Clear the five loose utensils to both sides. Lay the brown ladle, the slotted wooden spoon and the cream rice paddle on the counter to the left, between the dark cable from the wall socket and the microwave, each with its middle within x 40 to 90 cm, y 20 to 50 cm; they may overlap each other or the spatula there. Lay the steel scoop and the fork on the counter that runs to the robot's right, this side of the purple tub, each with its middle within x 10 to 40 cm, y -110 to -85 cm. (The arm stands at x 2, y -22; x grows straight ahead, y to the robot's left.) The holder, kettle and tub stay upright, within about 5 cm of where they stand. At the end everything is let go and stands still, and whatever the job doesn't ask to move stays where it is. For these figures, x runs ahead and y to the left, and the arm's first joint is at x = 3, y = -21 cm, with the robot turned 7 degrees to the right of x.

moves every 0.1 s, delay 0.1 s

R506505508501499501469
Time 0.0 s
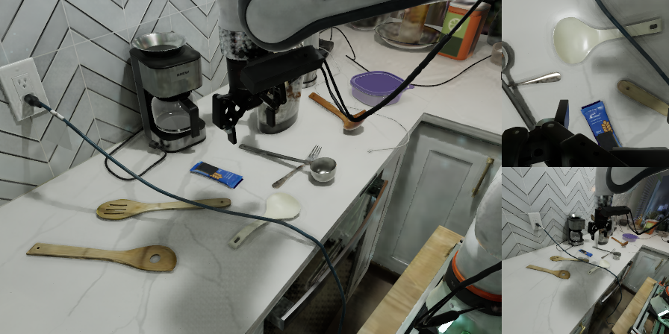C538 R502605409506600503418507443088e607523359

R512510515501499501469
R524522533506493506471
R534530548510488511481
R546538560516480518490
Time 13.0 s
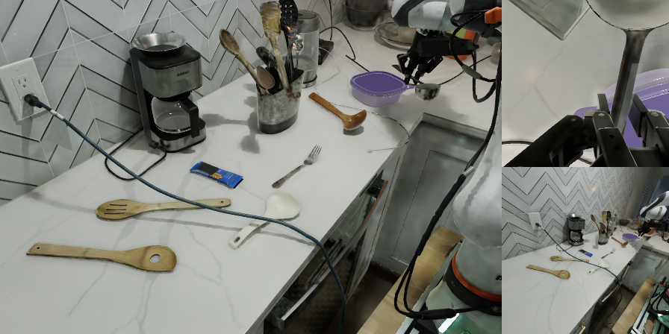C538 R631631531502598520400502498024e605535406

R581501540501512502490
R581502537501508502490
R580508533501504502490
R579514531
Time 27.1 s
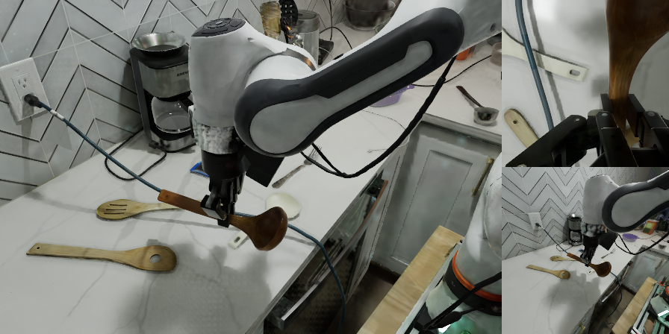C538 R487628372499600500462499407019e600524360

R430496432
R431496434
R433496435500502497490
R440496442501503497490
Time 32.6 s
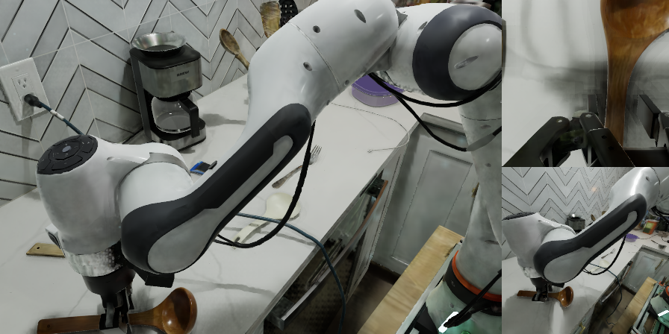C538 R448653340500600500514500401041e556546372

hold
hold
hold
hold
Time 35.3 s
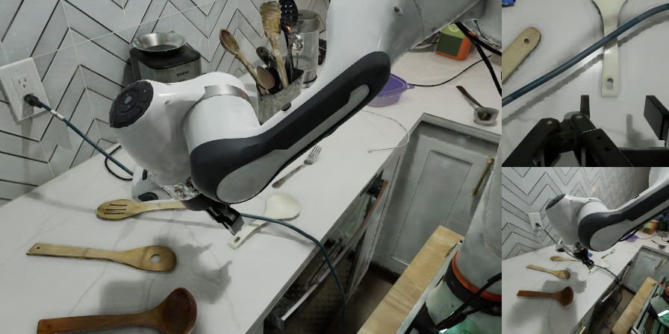C538 R489636381529591530571501430054e581530370

R502497498
R501500498
R500502498
R500502498
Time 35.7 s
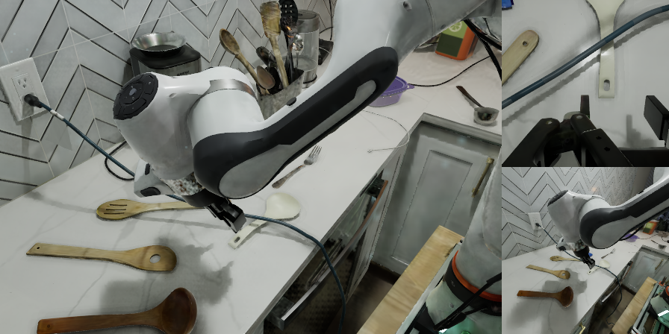C538 R490635381528591529571501429054e582529369

R499502499
hold
hold
hold
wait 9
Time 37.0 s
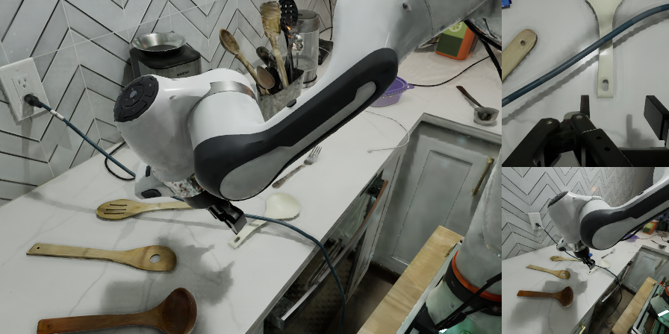C538 R491635380529591529571500429054e582529369

hold
hold
hold
hold
hold
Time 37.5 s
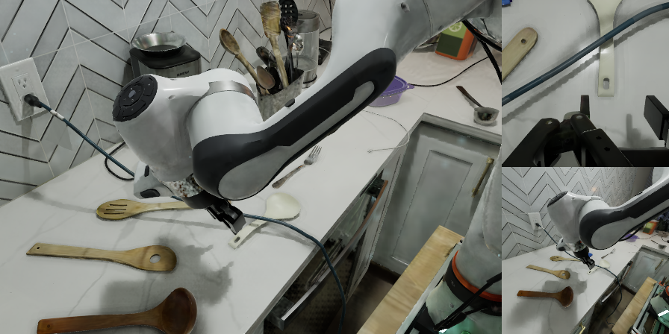C538 R490635380528592529571500429054e582529369

hold
R503510504
R506521507
R509535511
R512545516
R513544517
R512539516
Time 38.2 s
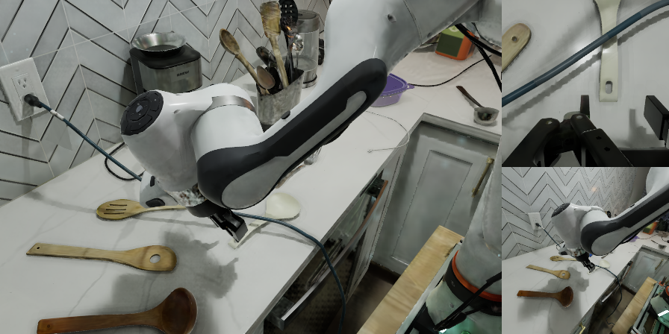C538 R492644382529592527570498429054e580530371

R509529513
R507521511
R506514510
R505511509
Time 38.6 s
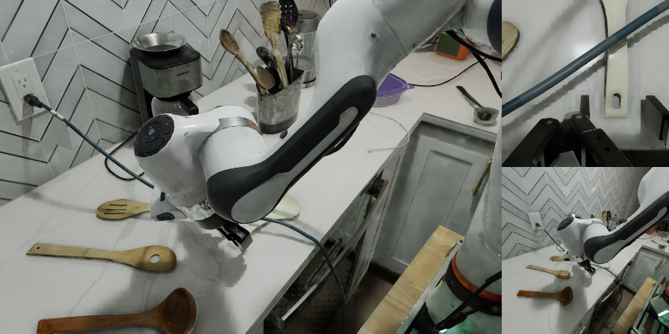C538 R494653384530592527570498429054e577531373

R505507508
R505504507
R506503506502500501460
R506503506502500501460
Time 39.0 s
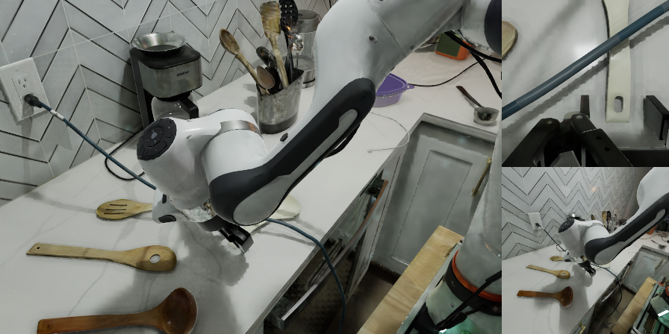C538 R494654385530592527570498429052e577532373

R507503506502500501460
R508504505502500500460
R509505504502500500468
R509505502501500500477
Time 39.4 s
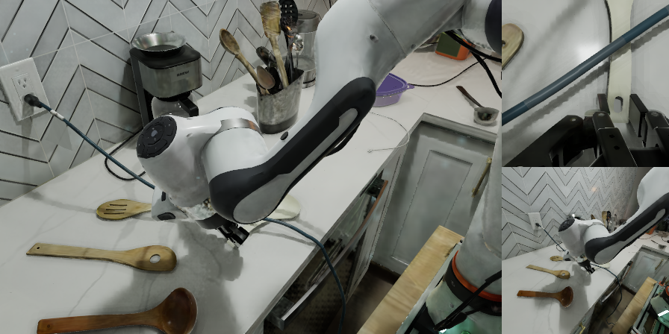C538 R493653386529592528570499429023e577531373

R509505502501499500480
R508505502501500500480
R506505501501500500480
R505505501
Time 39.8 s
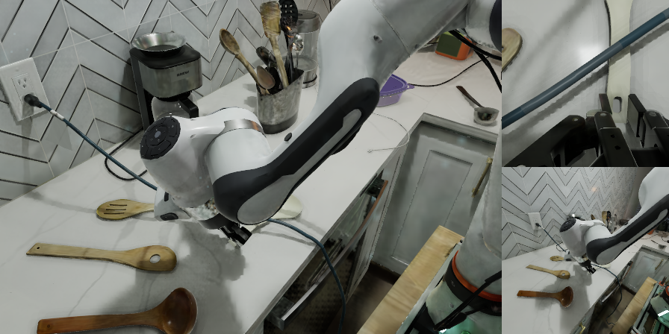C538 R494653386529591528570500429021e578531373

R504505501
R504505501
R504494500
R504483499
R503458495500494500490
R501434490500489500490
R496416478500480499490
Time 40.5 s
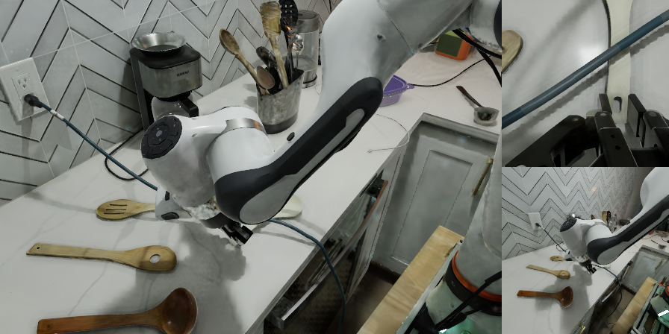C538 R495651386528591529572500430021e580530371

R493408466500472499490
R487420449500464499490
R483436435499459499490
R476458424499453498490
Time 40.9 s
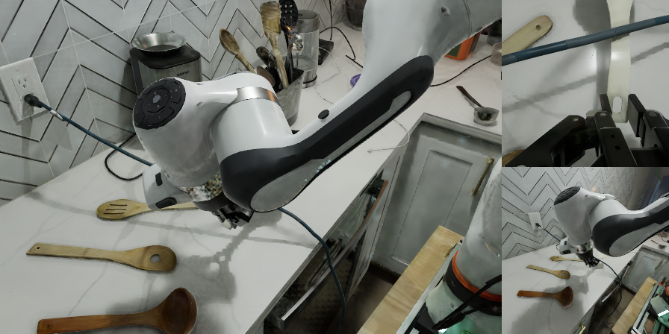C538 R491631377518591537588502453021e590526363

R470474419499448497490
R456488422499445498490
R444495428500444499490
R432504434500447499490
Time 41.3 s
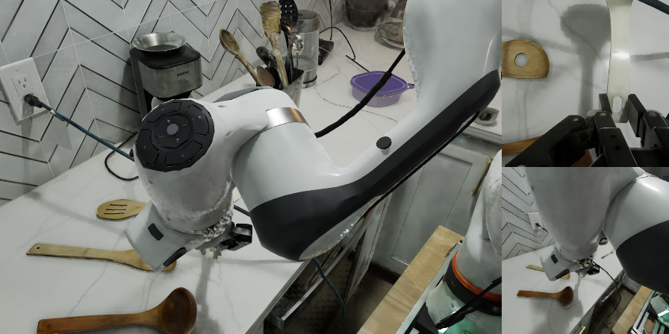C538 R483625353499591541600501501021e592526358

R424511438499450499490
R421515436498458498490
R422517433498465498490
R429516424498477498490
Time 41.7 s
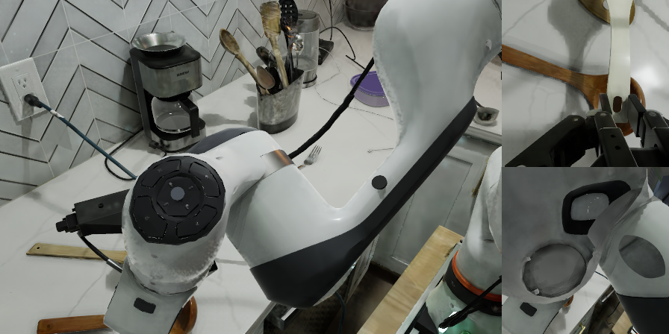C538 R466629335479590538588500548021e582530360

R436514416498486498490
R448513413498493497490
R457512414
R465519426
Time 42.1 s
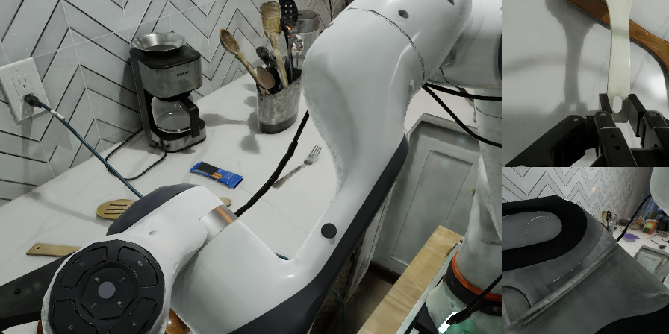C538 R452634311473591531578501563021e563541360

R471525439
R477530460501503499490
R482531476501504500490
R486527490502504500490
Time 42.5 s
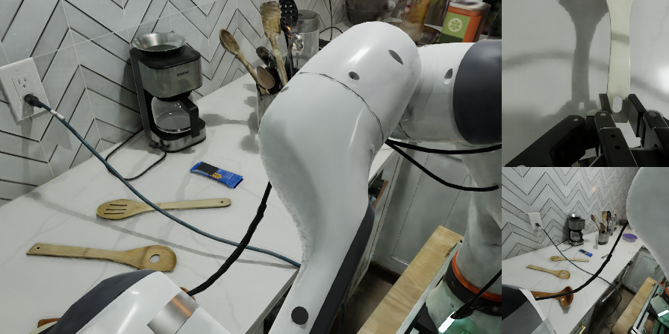C538 R448643292474592530577501564021e551553351

R488521497502503500490
R489513500502503501490
R490508501
R491505501
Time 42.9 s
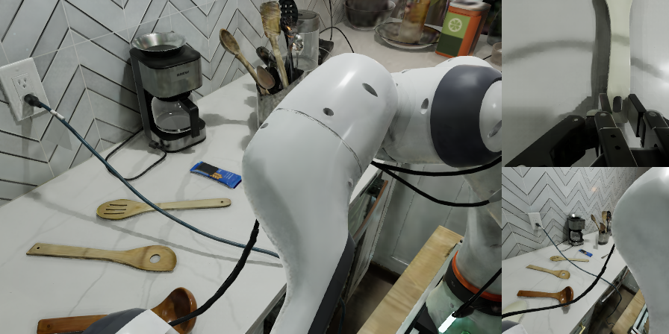C538 R447651290476592531578499563021e547558349

R491503500
R491501500
R490500500
R490499500
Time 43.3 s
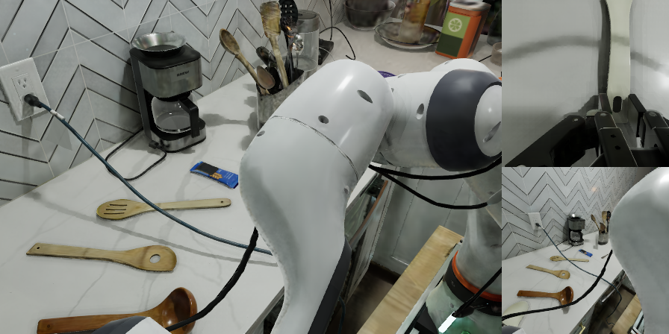C538 R447654290476592532578499562021e546559349

R490499500
R491499500500501502521
R491499500500501502521
R492499499500501501521
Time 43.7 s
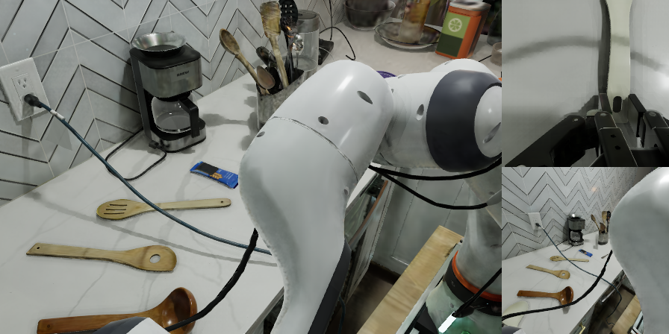C538 R447654290476592532578499562025e546559348

R493499499500500501513
R496499498
R498499499
hold
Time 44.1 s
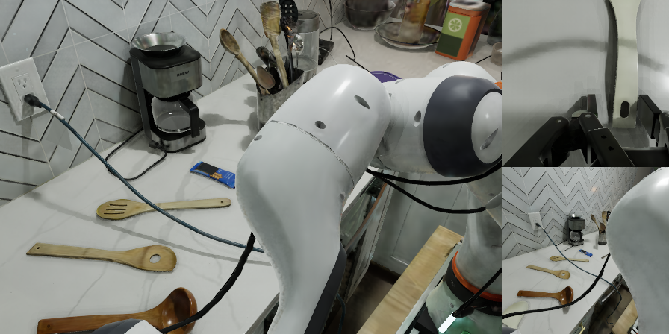C538 R445654290475591532579500562042e546560348

hold
R501499501
R501499501
R501499501
R501499501
R501499501
R501499501
R501499501
R501499501
R501499501
R501499501
R501499501
R501499501
R501499501
R501499501
R501499501
R501499501
R501499501
R501499501
R501499501
R503489505
R504479510
R508460521500503499500
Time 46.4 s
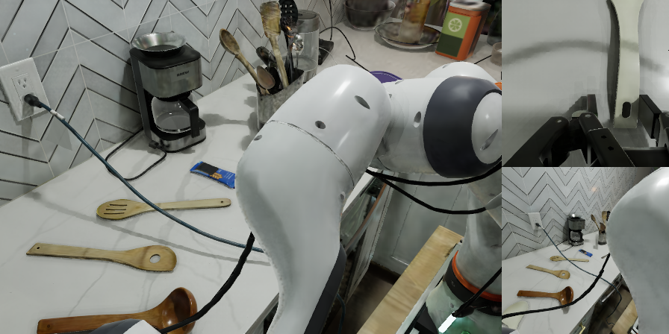C538 R444653290474591532578500562042e546560348

R513445531499505498500
R520442548497514497500
R526444562495521496500
R530461576494531496515
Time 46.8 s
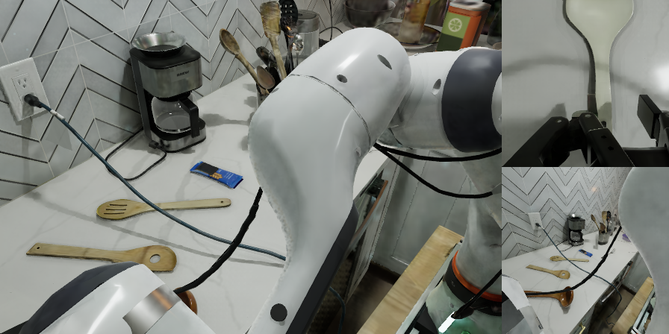C538 R445638299477591533583500556042e551553352

R532476583492539496515
R532490586490548497513
R530497585489554498500
R527499585488559500500
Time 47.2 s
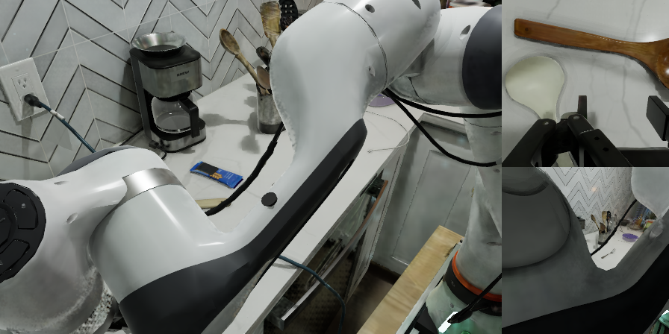C538 R451629325493595532598500521058e558544361

R524499582488562502500
R521497580488564504500
R519496579488564506500
R517498578489563508500
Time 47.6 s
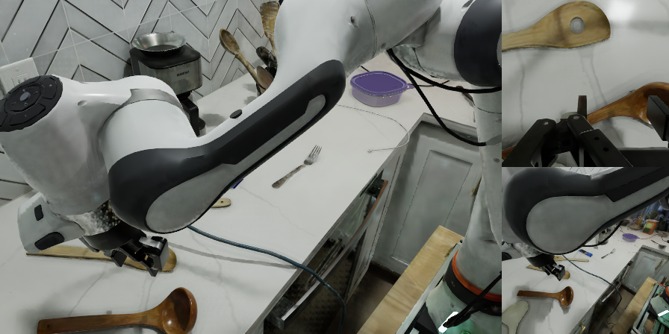C538 R456628352509598520592499462058e564539370

R516501578490562510500
R517506578493558511500
R518509578494555511500
R519512575496547510500
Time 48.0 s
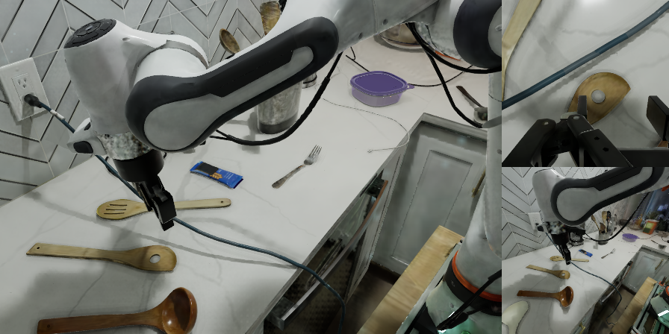C538 R460628379509599506555500416058e571535376

R520513572497540509500
R518513562498529507500
R515512553498521506500
R511510537498513505500
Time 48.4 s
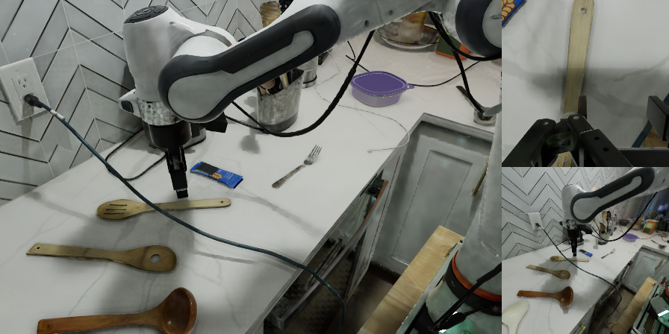C538 R466632403504600502521501402058e576533380

R507508526498509504500
R503505511499505503500
R500502502499503503500
R498501496499502503500
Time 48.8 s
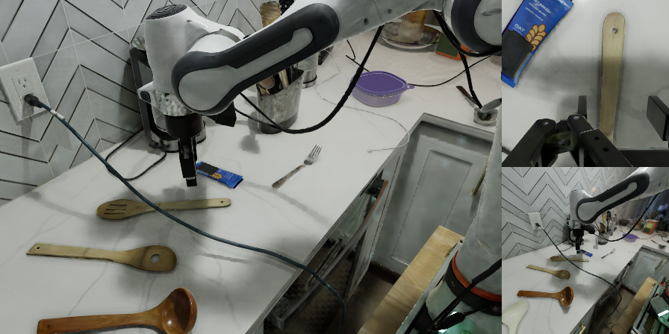C538 R469634413503600501513501401058e578533382

R497500495499502503500
R498500495499502503500
R498500495498502503500
R499500495
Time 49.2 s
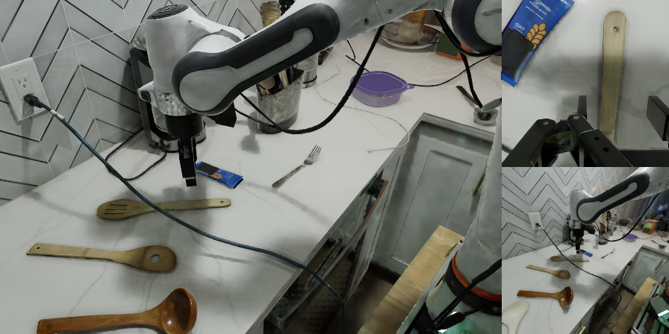C538 R469634413502600501512501401058e578533381

R500500497
hold
hold
hold
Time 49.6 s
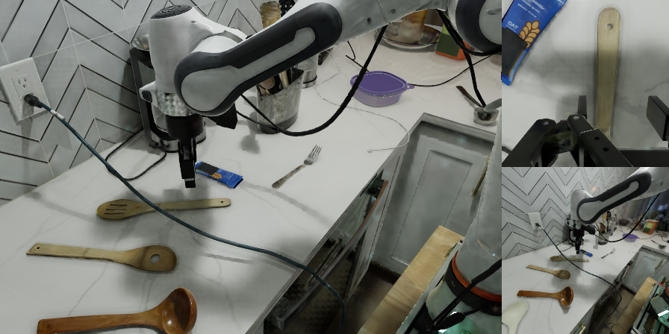C538 R469634412500600500511500401058e579532381

hold
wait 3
R498512500
R498524500
R497539500
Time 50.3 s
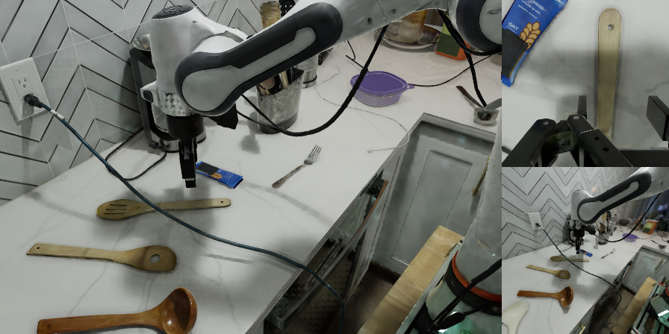C538 R469635412500600500511500401058e579532381

R496551501
R495551503
R494547504
R494536505503499498500
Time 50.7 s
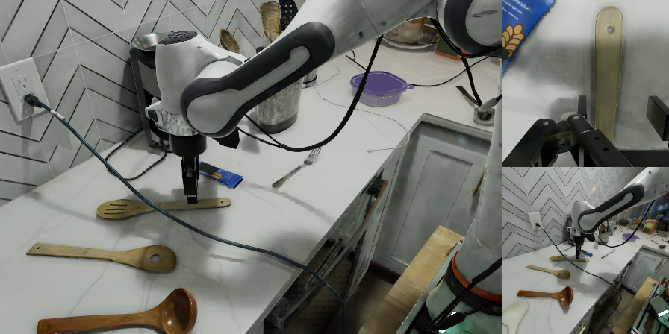C538 R469646411499600498510498401058e576534383

R494527505503499499500
R494520505503499499500
R494515504503499499500
R496511504503498499500
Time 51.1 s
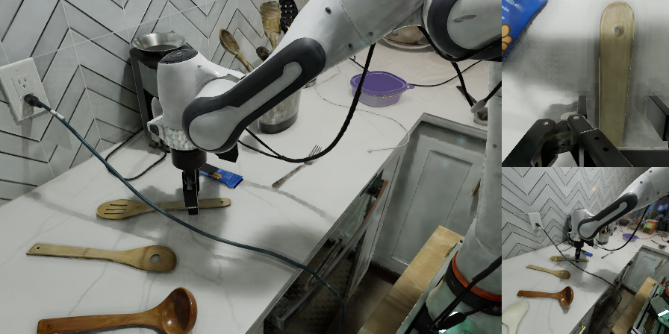C538 R469654411499600497510497401058e573536386

R497508503503498499500
R498507504503498499500
R498506504503498499500
R498505504503498499460
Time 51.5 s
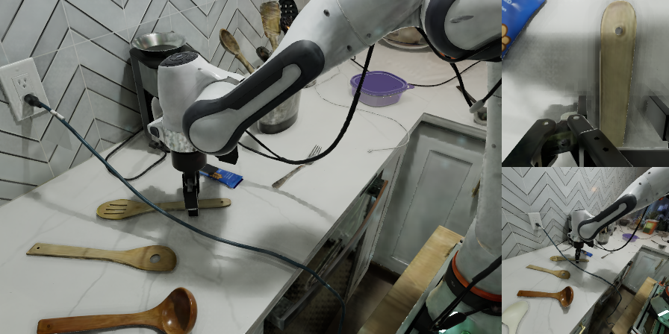C538 R469655411499600497510497401058e573537386

R498504504503498499460
R498504504503498499460
R499505501502499499460
R499506499502499498464
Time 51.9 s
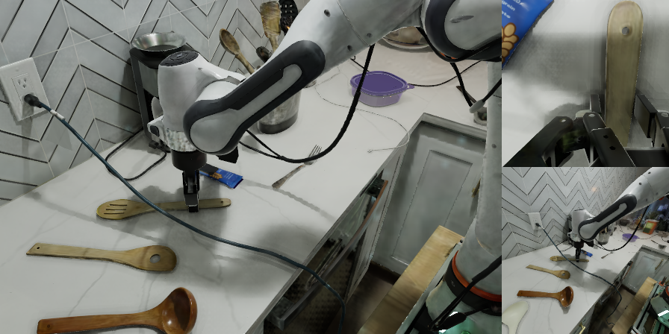C538 R468654413499600499510499401032e573537386

R499506498501499498473
R500507498501499498476
R500507498500500498476
R501507500500500498476
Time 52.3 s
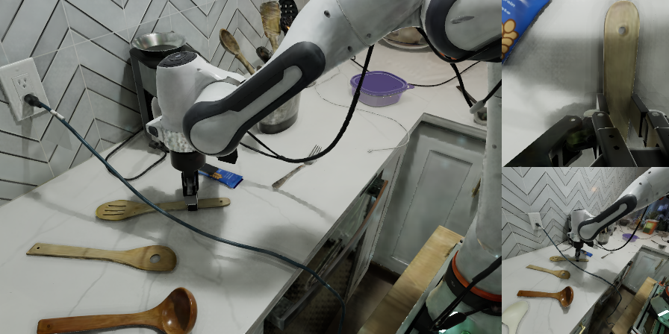C538 R468654412499600500511500401025e573537386

R501507500
R501507500
R508500505
R515493511
R531476520500506498490
R547459528500512498490
R560438522499517499490
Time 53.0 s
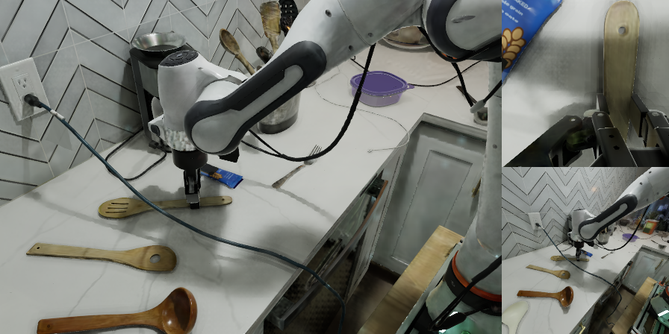C538 R470653415500600501509501400025e575535385

R566422511499521500490
R566414489500516500490
R564413471500509501490
R551423454500504501490
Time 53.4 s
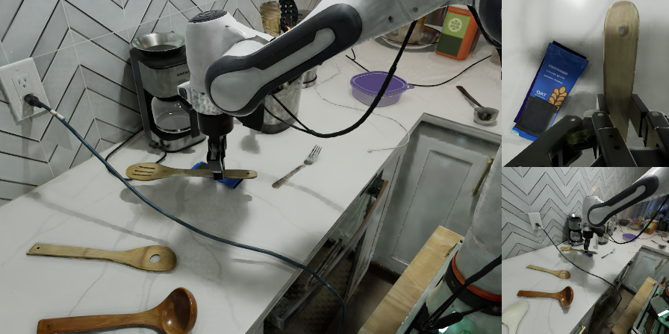C538 R485635420501600500492500400025e587528376

R539433446
R515450436
R495463430
R472480426
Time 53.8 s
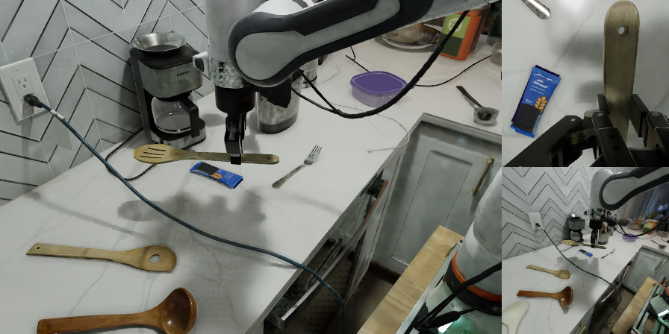C538 R494617406501600502490502400025e601524362

R457491426
R443499430497501499490
R433504435496501499490
R424510444497501498490
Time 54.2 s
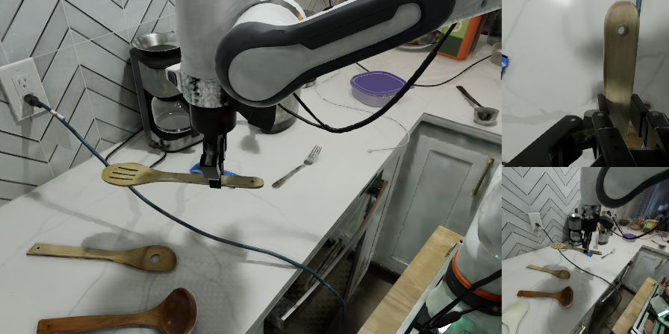C538 R483614384499600503490503401025e599525361

R419515450497501498490
R414523457497501498490
R412528461496501498490
R416538468496501498490
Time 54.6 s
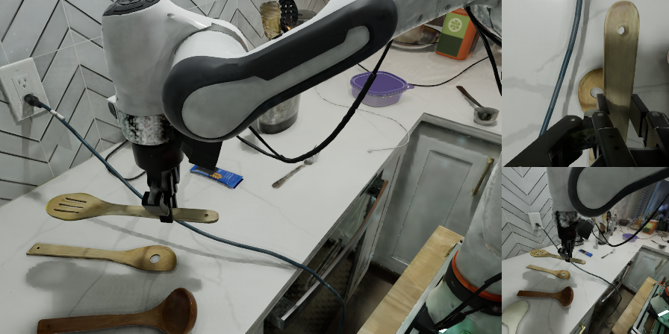C538 R463620368499600503490503401025e581530369

R421546473496501498490
R436550482497501498490
R449551489498501498490
R464543495
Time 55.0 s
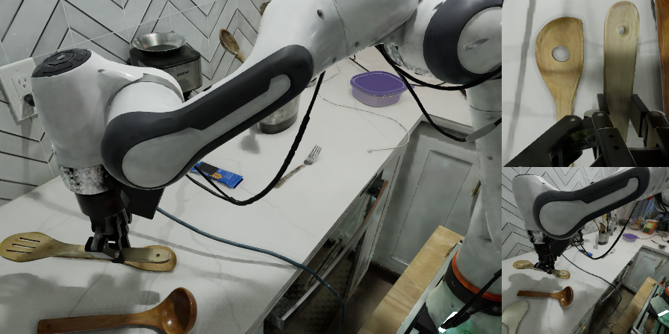C538 R443636358500600501491501400025e560543376

R472535499
R479524501
R483517503
R486511504
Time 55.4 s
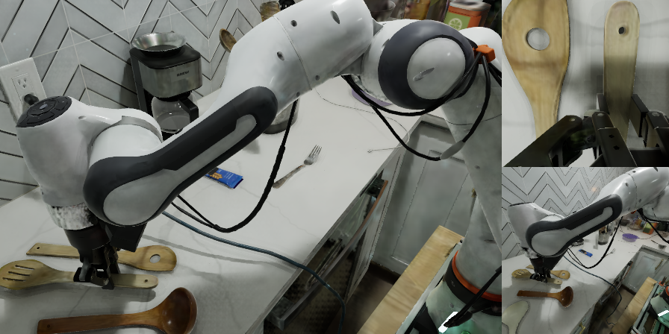C538 R438650357502600500490500400025e551553377

R488507504
R489504504
R489503504
R491501504
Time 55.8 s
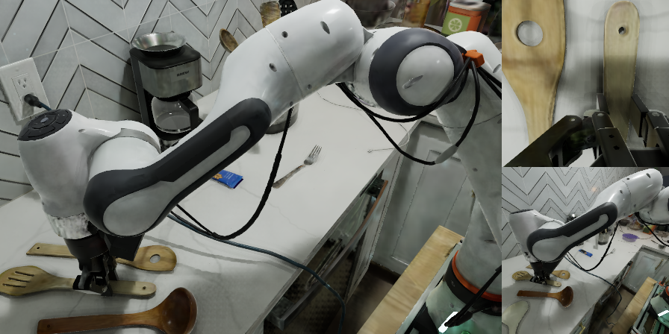C538 R436654356501600500490500400025e549555377

R492501505
R493500505
R493500505
R494500505500501500521
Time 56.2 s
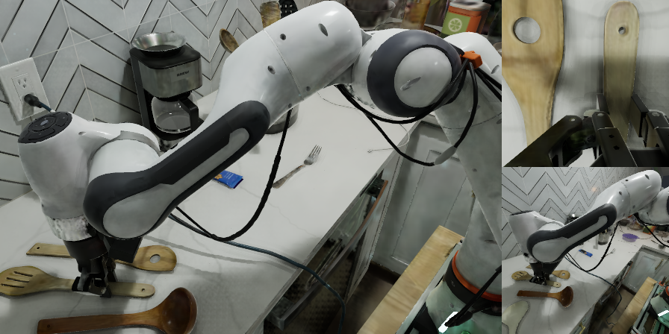C538 R436654356501600500490500400025e548556377

R494500505500501500521
R494500505500501500521
R494499505500501500513
R495499504500501500505
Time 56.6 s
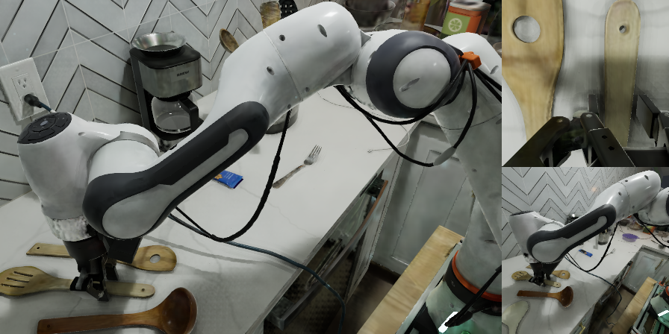C538 R435655356501600500490500401043e548556377

R496498503
R498498502
R499498502
R501498501
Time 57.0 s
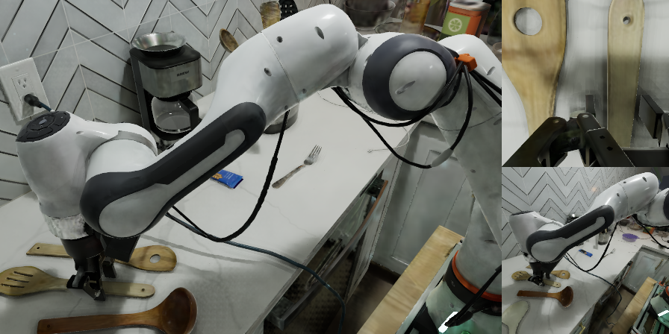C538 R434655357500600500489500401045e547557377

R502498501
R502498500
R501498500
hold
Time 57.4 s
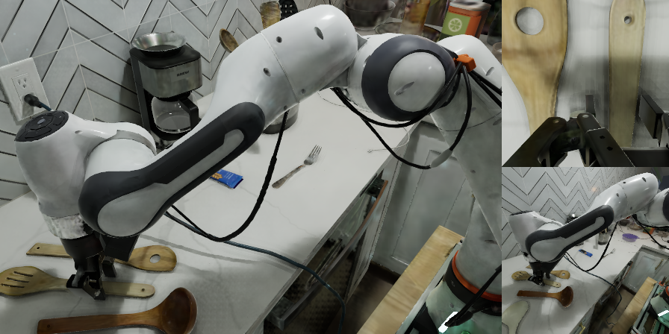C538 R434655357501600500489500401045e547557377

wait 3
R502488501
R503476501
R511455501
R519436501
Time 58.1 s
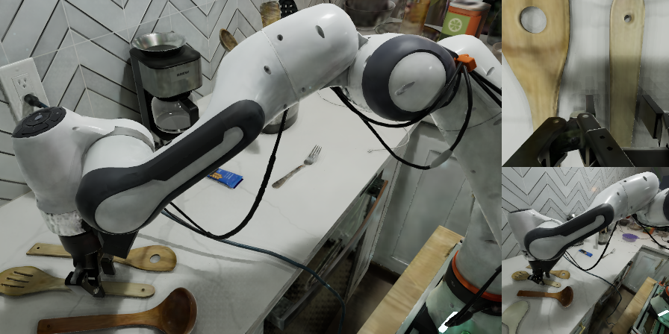C538 R434652358501600501489501401045e548556377

R539431502499501500500
R557434503498503500500
R581453507498507500520
R599471511499510499520
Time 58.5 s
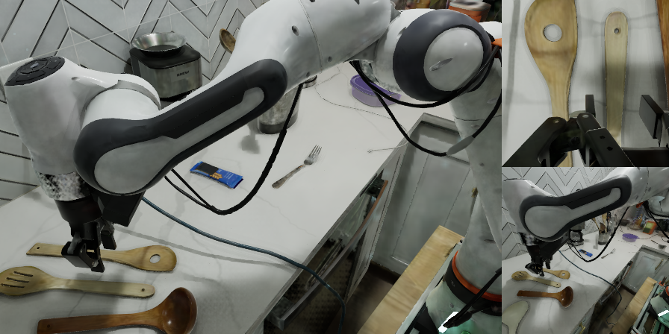C538 R439634358500600501486501401047e557547375

R611488513500513499518
R615499515500516501509
R617506516501516502500
R617509518502515503500
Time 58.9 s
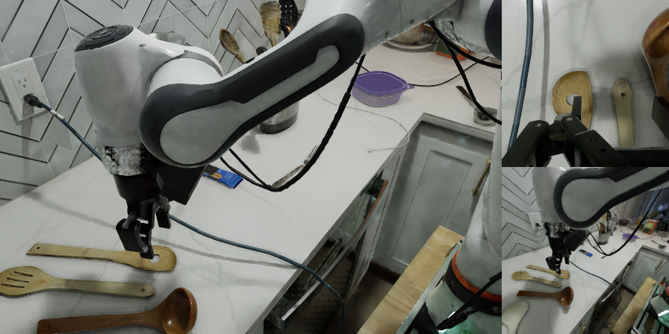C538 R465627360503600498475499403066e578531370

R613518520502510504500
R609527522502506505500
R594540522502504505500
R579550520502502506500
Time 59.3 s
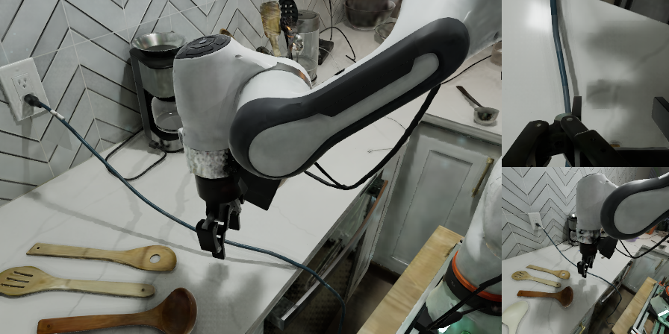C538 R494632363505600499466500406066e602524357

R558552516501501505500
R541551512501501505500
R527543509500501505500
R518536507499500504500
